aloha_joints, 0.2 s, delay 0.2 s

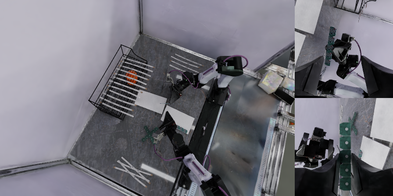R joints 20 97 24 57 -40 68, 285 -58 112, 47 86 -21, 7 -27 -96, 23. L joints -37 70 17 38 2 -98, 266 58 164, 75 -60 -26, 30 -3 95, 80. Camera 305 291 1142, 12 -28 -95, -91 -42 1
[-0.638, 1.222, 0.292, 0.672, 0.032, -1.713, 0.98, 0.348, 1.697, 0.417, 0.990, -0.698, 1.186, 0.29]

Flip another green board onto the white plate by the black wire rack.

[-0.630, 1.225, 0.291, 0.723, 0.080, -1.714, 1.00, 0.542, 1.553, 0.408, 0.970, -0.298, 1.530, 0.00]
